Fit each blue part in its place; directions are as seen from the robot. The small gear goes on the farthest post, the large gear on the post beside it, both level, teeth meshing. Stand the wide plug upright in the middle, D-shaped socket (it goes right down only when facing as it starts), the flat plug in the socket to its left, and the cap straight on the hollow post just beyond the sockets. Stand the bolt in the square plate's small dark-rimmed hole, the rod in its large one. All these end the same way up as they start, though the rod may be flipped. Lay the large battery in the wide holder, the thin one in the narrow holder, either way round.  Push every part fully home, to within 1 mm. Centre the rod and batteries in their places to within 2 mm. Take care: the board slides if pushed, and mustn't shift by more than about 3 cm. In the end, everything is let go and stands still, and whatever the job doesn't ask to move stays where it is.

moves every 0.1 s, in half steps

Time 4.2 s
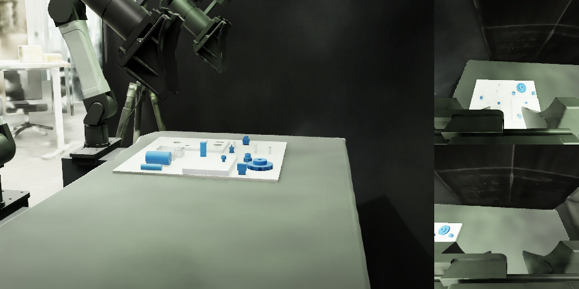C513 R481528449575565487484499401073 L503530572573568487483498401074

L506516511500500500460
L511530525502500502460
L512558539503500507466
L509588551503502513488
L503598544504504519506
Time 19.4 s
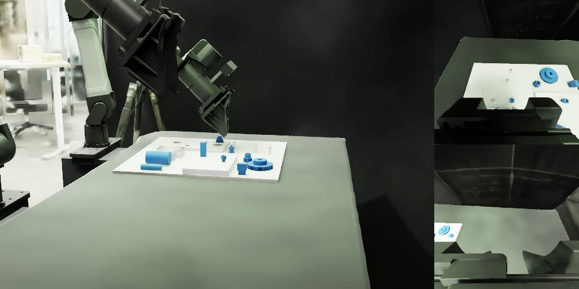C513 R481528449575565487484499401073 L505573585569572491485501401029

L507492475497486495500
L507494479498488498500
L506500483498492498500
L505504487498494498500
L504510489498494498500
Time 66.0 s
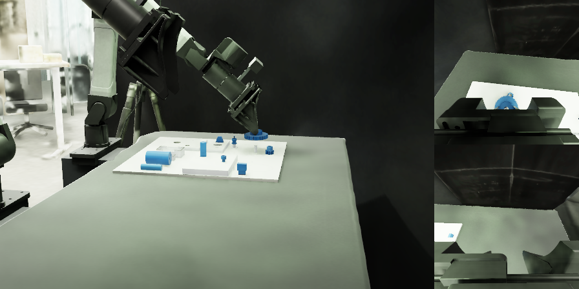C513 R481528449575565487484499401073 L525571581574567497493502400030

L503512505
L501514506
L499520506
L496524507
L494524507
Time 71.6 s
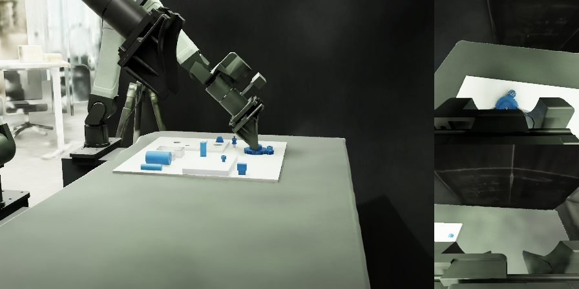C513 R481528449575565487484499401073 L525581581571570496494500400047

L515422499498500479500
L507428479499502484500
L496444460500502490500
L487460436501502496500
L481466416500502498500
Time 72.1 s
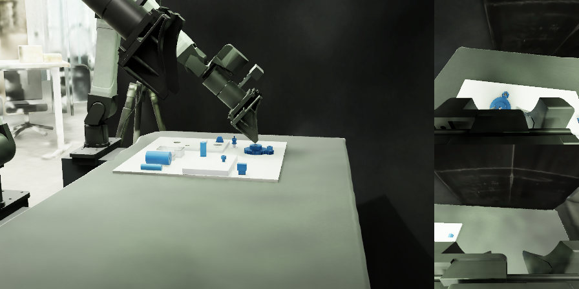C513 R481528449575565487484499401073 L525575577574567495493500400047

L487464428498500498500
L488460432499498496500
L490456430499496496500
L493450419499498494500
L500442414498498491500
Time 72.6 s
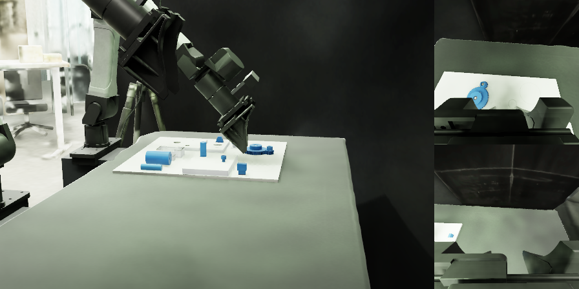C513 R481528449575565487484499401073 L517578560567574493489501401047

L507438411496498489500
L506442413496496491500
L501450412495496493500
L499460412497496495500
L497468418497498497500
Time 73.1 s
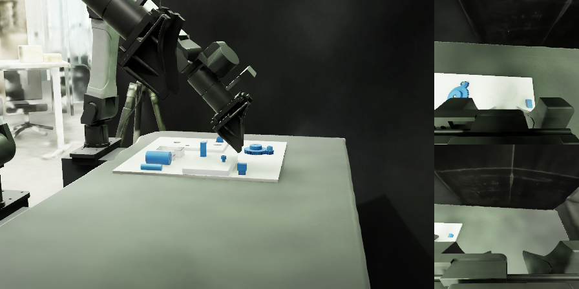C513 R481528449575565487484499401073 L513574543566575492487501401047

L505470440497496495500
L507472448497496495500
L508474453497496495500
L507476450497498495500
L506476454497500495500
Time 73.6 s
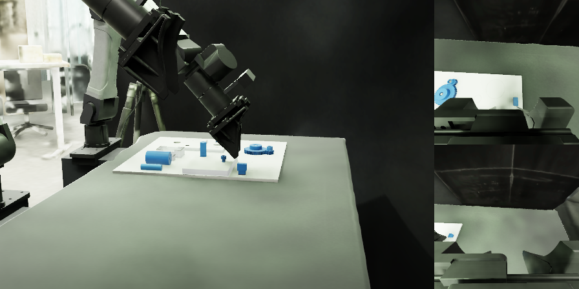C513 R481528449575565487484499401073 L511575534564576493487501401047

L506476460497500493500
L510474465497500493500
L511478470497500493500
L512482474497500493500
L511486476497500493500
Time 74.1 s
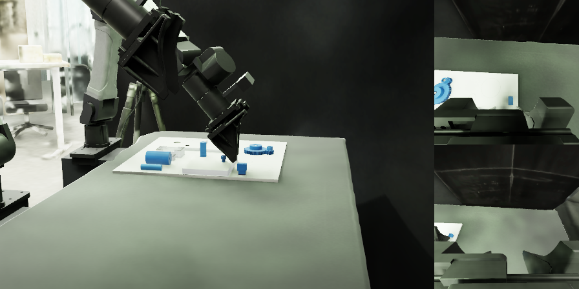C513 R481528449575565487484499401073 L510576531563577493488502401047

L512486474495500493500
L511482476495500493500
L511480478495500493500
L511478480497500493500
L512476482497502493500
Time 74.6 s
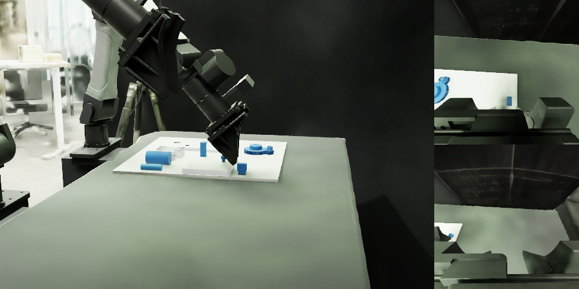C513 R481528449575565487484499401073 L510577530564577493488501401047

L512476482497502493500
L512476482497502493500
L512476482497502493500
L509482488
L505490495
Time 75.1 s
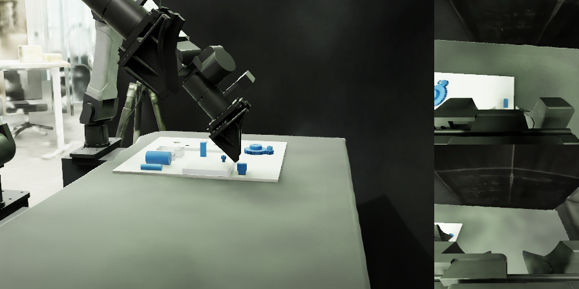C513 R481528449575565487484499401073 L511575528565575492487500401047

L502496500
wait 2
L510504500498500498481
L521510498497500495481
L525516499497500495494
L515522505500500500506
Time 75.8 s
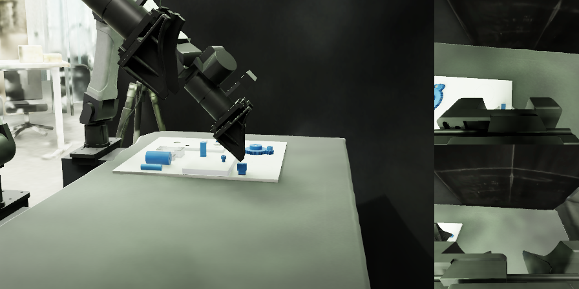C513 R481528449575565487484499401073 L514575526568573490487498401029

L506524510
L504522511503500505500
L501526513505500507500
L499526512505500507500
L499524512503500507500
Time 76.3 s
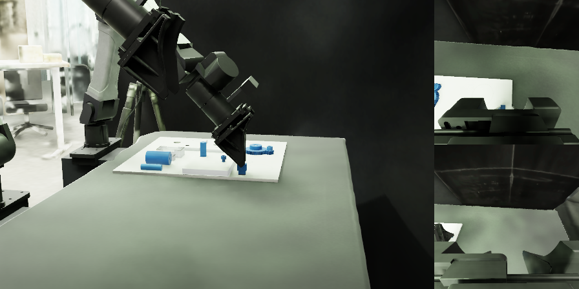C513 R481528449575565487484499401073 L514578526567573491487499401028

L499522514503500505500
L499522514503500505500
L499520514503500505500
L499516512
L499514512
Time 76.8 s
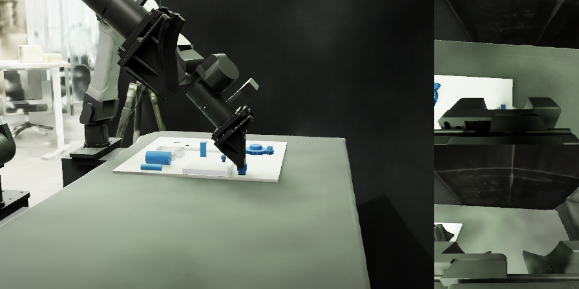C513 R481528449575565487484499401073 L514579526567574491487500401028

L499514512
L499514512
L499514512
L500510510
L497508505
L495506503
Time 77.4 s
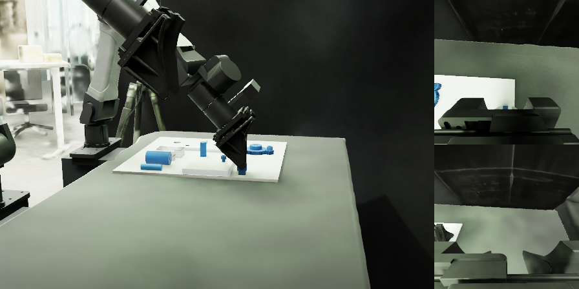C513 R481528449575565487484499401073 L515580527566575492487501401028

L496508501
L495506503
L495506503
L495506503
L495506503
L497504503
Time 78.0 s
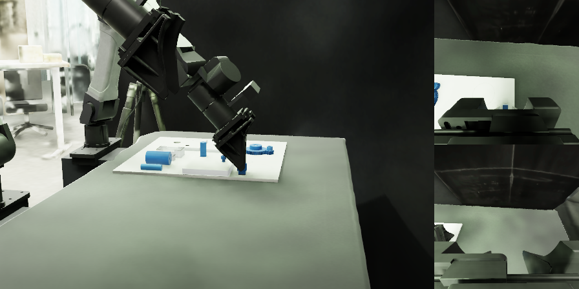C513 R481528449575565487484499401073 L514581527566575492487500401028

hold
hold
hold
L500500500500500500472
L500500500500500500472
L500500500500500500487
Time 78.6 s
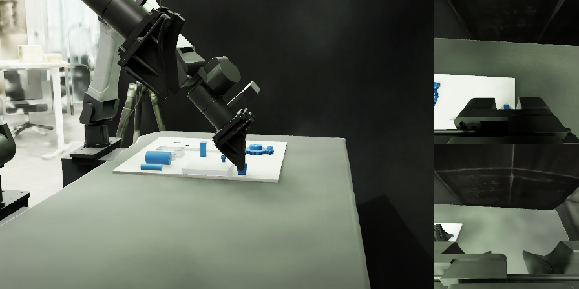C513 R481528449575565487484499401073 L514581528565575492487501401010

L500500500500500500491
L500500500500500500491
L500500500500500500491
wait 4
L502492498
L502484498497500497491
L505472495495500495491
L505462495493500492491
L505434497493500492491
L504406501495500493491
L501386533494502490491
L508370557491502486491
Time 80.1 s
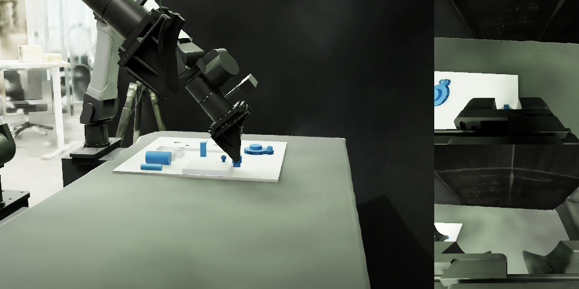C513 R481528449575565487484499401073 L512574532564577493487501401010

L504394575491502486491
L491438582496504491491
L474482580500508498491
L479492549502510500491
L484482546498510498491
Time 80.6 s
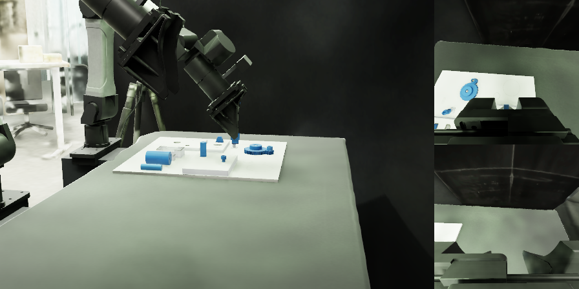C513 R481528449575565487484499401073 L510567549565576493488501401010

L487476552497510493491
L482478572497508493491
L489478551499506494491
L488480546499508496491
L487482552499510496491
